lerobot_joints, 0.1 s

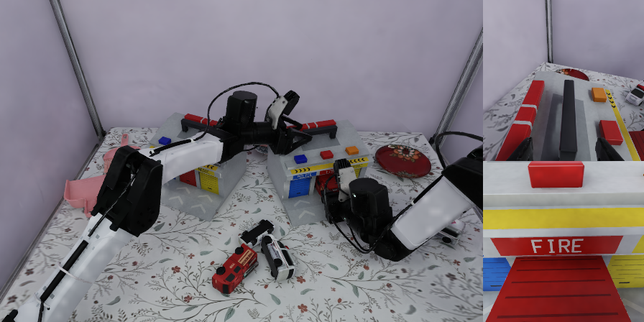R joints 34 118 42 53 21 6, 426 -179 53, 92 19 -35, 22 -97 4, 41. L joints -35 156 138 4 36 6, 522 -98 174, 29 -94 -18, -95 -30 3, 51. Camera -173 39 657, 77 2 -64, 2 -100 -1
{"right_j1.pos": 33.7, "right_j2.pos": 117.8, "right_j3.pos": 42.2, "right_j4.pos": 52.8, "right_j5.pos": 20.6, "right_j6.pos": 5.9, "right_grip.pos": 43, "left_j1.pos": -35.4, "left_j2.pos": 156.2, "left_j3.pos": 138.3, "left_j4.pos": 4.4, "left_j5.pos": 36.5, "left_j6.pos": 6.0, "left_grip.pos": 53}

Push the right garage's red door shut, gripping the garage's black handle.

{"right_j1.pos": 33.4, "right_j2.pos": 119.0, "right_j3.pos": 43.2, "right_j4.pos": 54.2, "right_j5.pos": 18.9, "right_j6.pos": 5.1, "right_grip.pos": 0, "left_j1.pos": -35.9, "left_j2.pos": 159.4, "left_j3.pos": 143.4, "left_j4.pos": 2.9, "left_j5.pos": 35.8, "left_j6.pos": 6.6, "left_grip.pos": 52}
